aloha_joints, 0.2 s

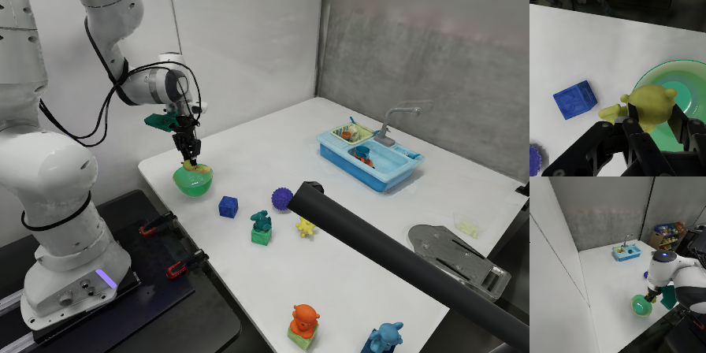R joints 27 14 7 -140 -13 143 38, 370 230 181, -10 -19 -98, -15 97 -17, 36. Camera 62 -545 752, 50 60 -63, 77 -64 0
[0.465, 0.252, 0.120, -2.443, -0.224, 2.493, 0.659, 0.41]

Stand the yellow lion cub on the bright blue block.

[0.351, 0.329, 0.138, -2.255, -0.085, 2.191, 0.324, 0.01]
